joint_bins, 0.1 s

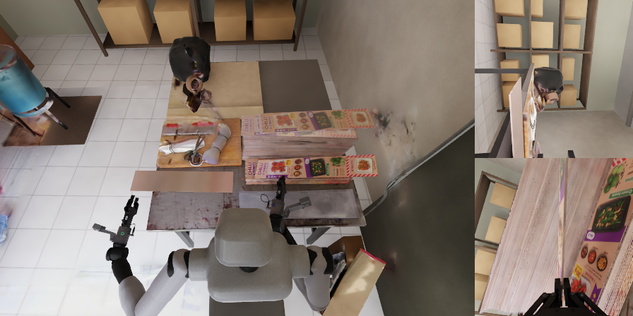R joints -22 13 -27 -132 51 -30 -46, 413 -194 138, 96 -26 -14, -22 -31 -92, 2. L joints 37 36 -38 -79 -125 45 -30, 348 550 71, 99 -15 8, -8 5 100, 33. Camera -122 25 1222, 52 0 -86, -2 -100 -2

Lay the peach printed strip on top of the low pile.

129 129 132 128 154 129 136 0 122 133 133 141 131 134 122 124
